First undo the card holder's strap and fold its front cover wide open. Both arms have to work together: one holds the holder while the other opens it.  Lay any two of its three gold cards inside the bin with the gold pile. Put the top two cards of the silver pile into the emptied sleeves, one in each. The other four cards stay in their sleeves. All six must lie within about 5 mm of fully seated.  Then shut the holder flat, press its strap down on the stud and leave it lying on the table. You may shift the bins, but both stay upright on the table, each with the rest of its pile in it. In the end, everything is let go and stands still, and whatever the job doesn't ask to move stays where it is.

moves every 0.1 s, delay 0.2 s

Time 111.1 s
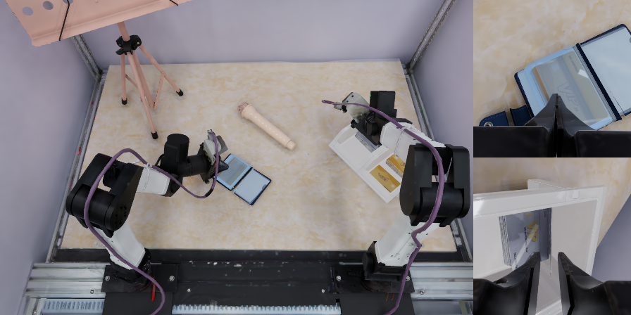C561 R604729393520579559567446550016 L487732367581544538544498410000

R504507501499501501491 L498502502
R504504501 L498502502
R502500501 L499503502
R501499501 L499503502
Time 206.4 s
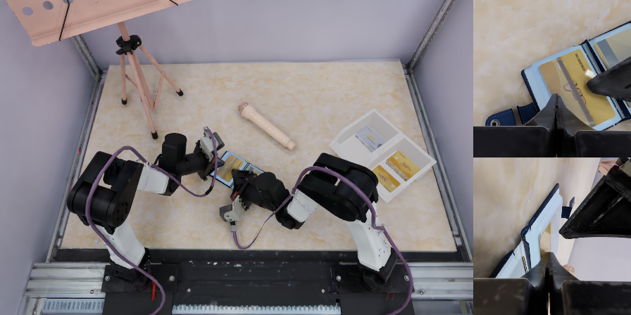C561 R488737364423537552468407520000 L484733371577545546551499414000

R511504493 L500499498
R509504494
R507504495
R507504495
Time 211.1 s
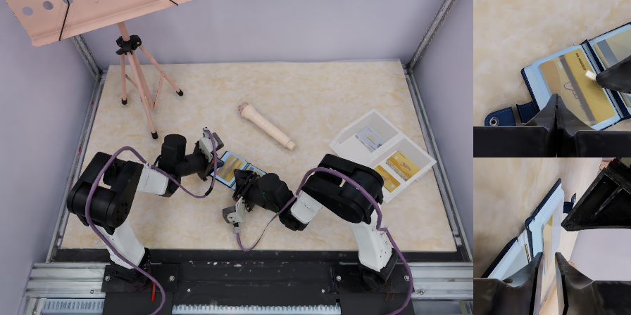C561 R489737363424539551468408521015 L483733371577545546552499415000

L501504498
L501504498
L501504498
L500504498
L501504498
R500500501500500500495 L501504498
R499500501500500500495 L501504498
R499500501500500500495 L500504498
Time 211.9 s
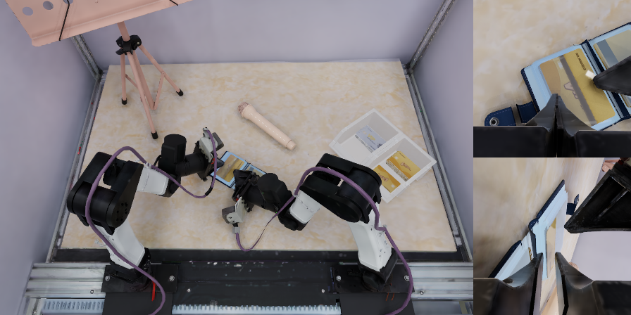C561 R489738363424539551467408522014 L483733371577545546552499415000

R499500500500500500495 L500504498
R500500500501500500495 L501504498
R499498500 L501504498
R500498501 L501504498
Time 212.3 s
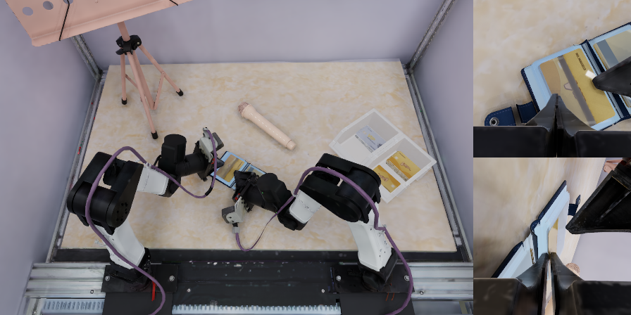C561 R489738363424540551467408522003 L483733371577545546552499415000

R500498501 L500504498
R500498501 L500504498
R499498501 L501504498
R500498501 L501504498
R500498501 L501504498
R500498501 L500504497
R500498500 L500504498
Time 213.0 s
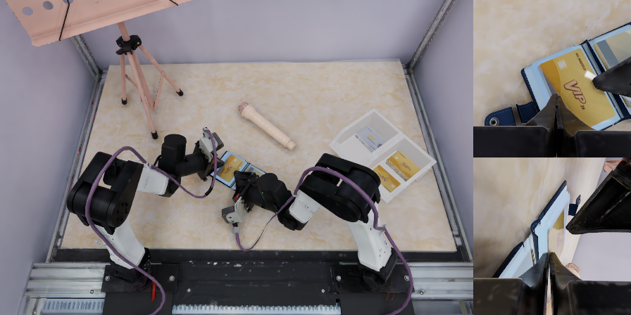C561 R489738363424540551467408522003 L483733371577544546552499415000

R500498501 L500504497
R502497499 L501504497
R505497497 L500504498
R505497497 L501504498
R507497495 L501503498
R509496494 L500503498
R509496494 L500503498
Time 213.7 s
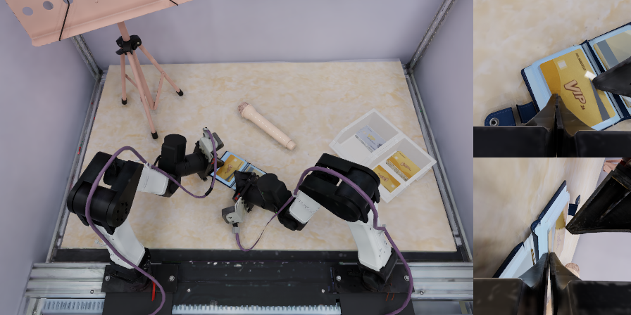C561 R489738363424539551467408522003 L484733371577544546552499415000

R508497495 L499503499
R506497496 L498503500
R505497496 L498503500
R505497496 L498503500
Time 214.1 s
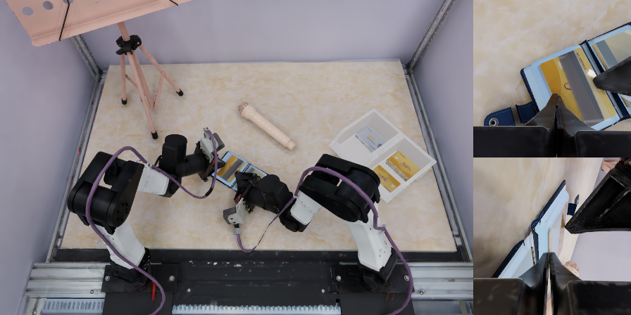C561 R490738362423539552468408521003 L484733371577544546551498414000

R505497496 L498503500
R505497496 L497503500
R503498497 L497503501
L497503501
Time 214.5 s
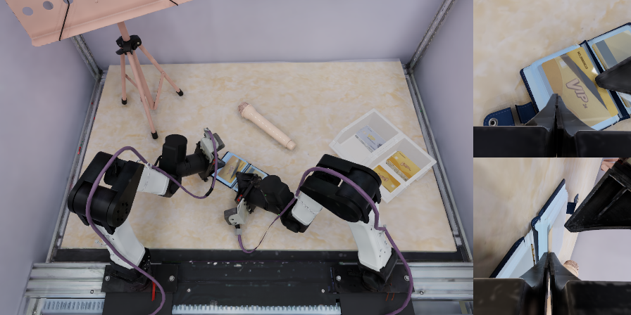C561 R491738361423538552468408521002 L484733371577544545551498414000

L497504501
L497503501
L497503501
L497503501
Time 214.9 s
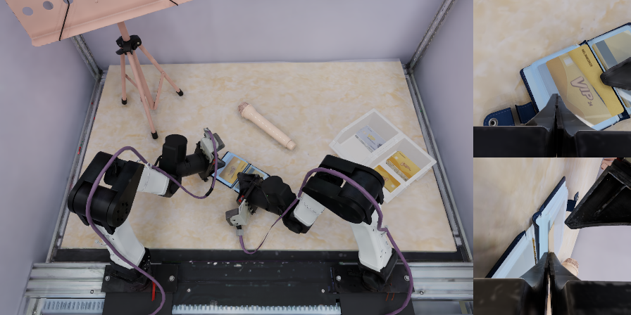C561 R492737361424539552467408521002 L484733371577544545551498414000

L497503501
L497503501
L497503501
L497503501
L497503501
R503500498 L497503501
R508500495 L497503501
R513500491 L497503501
R517500488 L497503501
R518500487 L497503501
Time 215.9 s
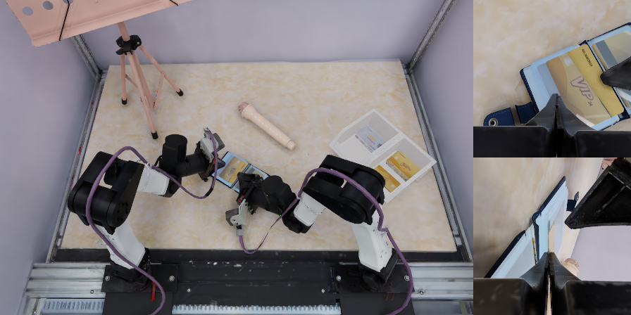C561 R493737361424539552467408521002 L484733371577544545551498414000

R518500488 L497503501
R517494489 L497503501
R516487490 L497503501
R517477489 L497503501
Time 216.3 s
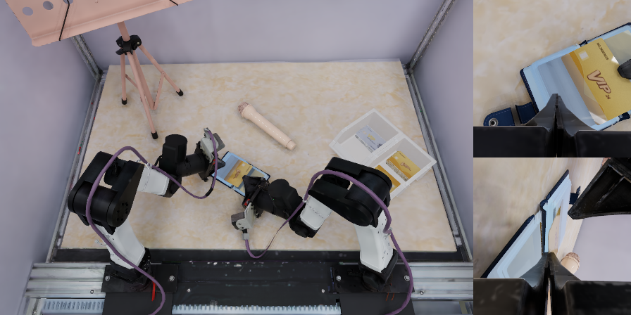C561 R497736357424539552467408521001 L484733371577544545551498414000

R518470488 L497503501
R514480490 L497503501
R511497492497500498500 L497503501
R508516494495500496500 L497503501
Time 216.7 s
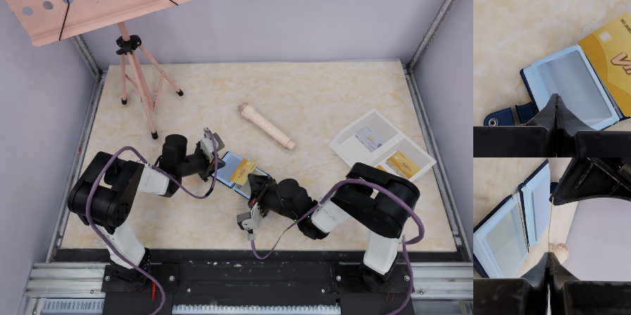C561 R501723355422534553471406518001 L484733371577544545551498414000

R508524494494500494500 L497503501
R507519495496500496500 L497503501
R506517495496500497500 L497503501
R505514496497500498500 L497503501
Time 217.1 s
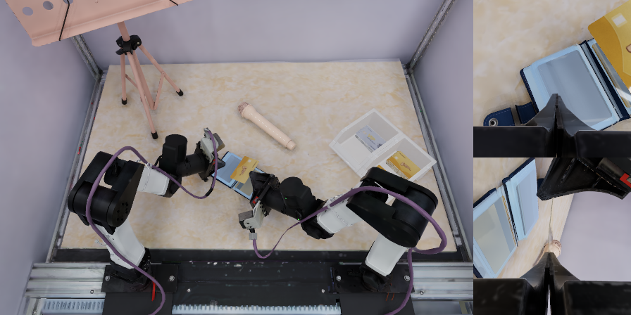C561 R501724355423536553470407519001 L484733371577544545551498414000

R503508498 L497503501
R501502499 L497503501
R499498500 L497503501
R499496500 L497503501
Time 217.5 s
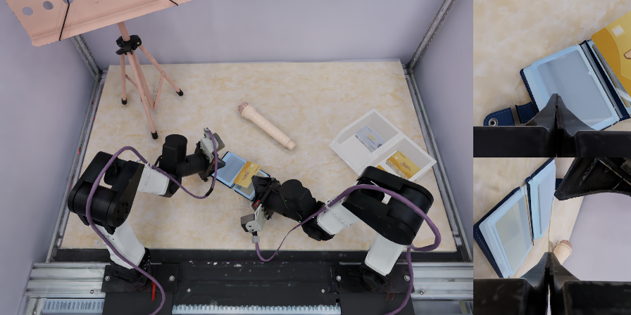C561 R503729354425540552466408522001 L484733371577544545551498414000

R498495501 L497503501
R498495501 L497503500
R499496501 L497503501
R499497501 L497503501
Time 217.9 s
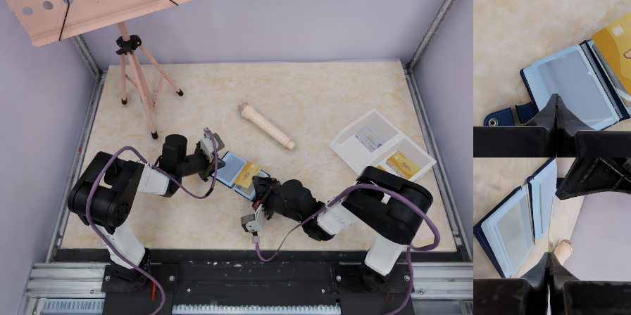C561 R503728354424540552467408522001 L484733371577544545551498414000

L497503501
L497503501
L497503501
L497503501
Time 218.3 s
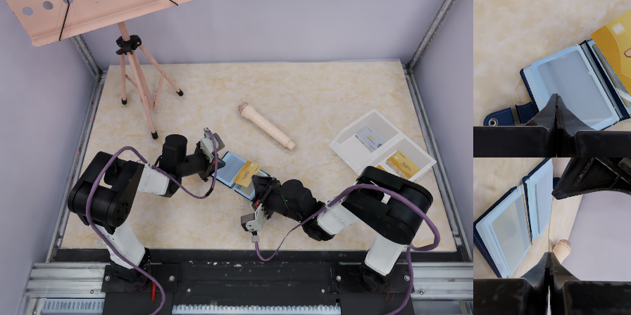C561 R503728354424539552468408521001 L484733371577544545551498414000

R509485499499502500500 L497503501
R519471497497504500500 L497503501
R531466501494510501500 L497503501
R540471504490515502500 L497503501
R536497504487514498500 L497503501
R540513504482516495500 L497503501
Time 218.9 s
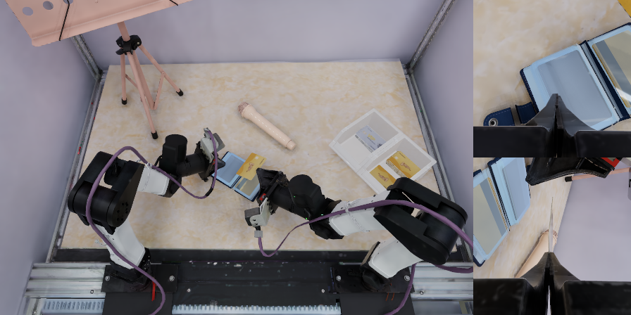C561 R508711355424530558478405521001 L484733371577544545551498414000

R542513504481517495500 L497503501
R538506504484516496500 L497503501
R539494507486517499500 L497503501
R538491509486518500500 L497503501
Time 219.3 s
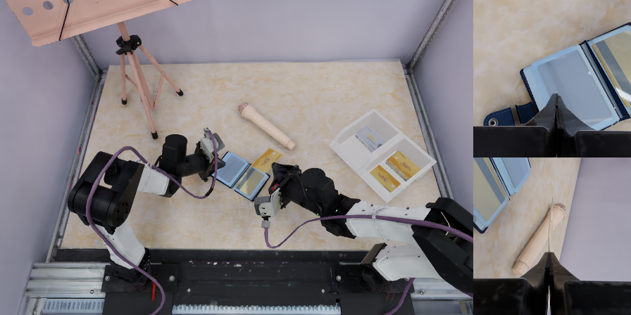C561 R520712358434539564482409537001 L484733371577544545551498414000

R535494508486516499500 L497503501
R537492507486517500500 L497503501
R539493505485518500500 L497503501
R535495504486516499500 L497503501
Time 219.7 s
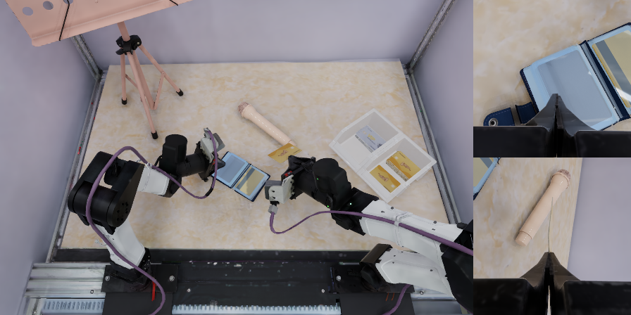C561 R531708361443544570492413548001 L484733371577544545551498414000

R539493503486517500500 L497503501
R541493502485518501500 L497503501
R536496500487516500500 L497503501
R538494499487516501500 L497503501
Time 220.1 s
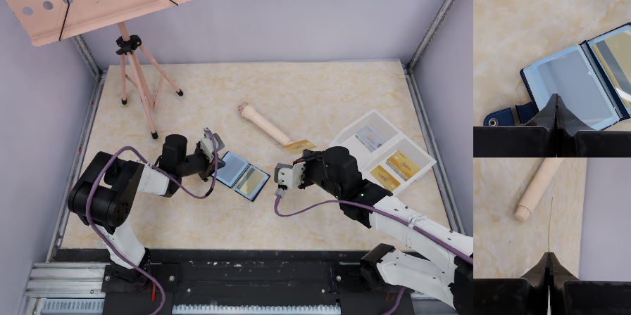C561 R542705364454550573503418558001 L484733371577544545551498414000

R539496497486517501500 L497503501
R536497497487515501500 L497503501
R538495496487516502500 L497503501
R538497493486516503500 L497503501
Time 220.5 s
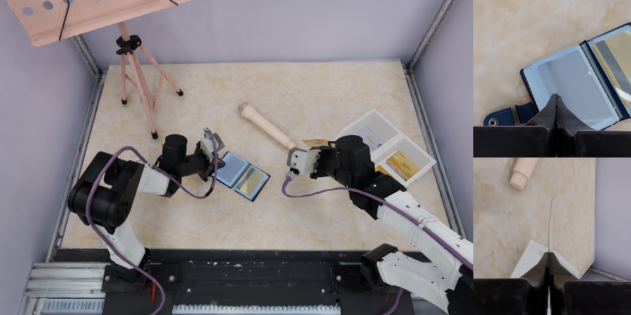C561 R555702366467557576516425564001 L484733371577544545551498414000

R533498492488513502500 L497503501
R535499491487514503500 L497503501
R535501489486514504500 L497503501
R531501490487512503500 L497503501
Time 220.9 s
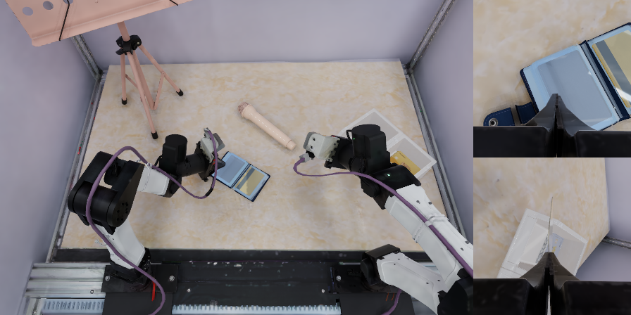C561 R566701366478562575529431566001 L484733371577544545551498414000

R533502489487513504500 L497503501
R533506487486513504500 L497503501
R528506487487512504500 L497503500
R533504488487514504500 L497503501
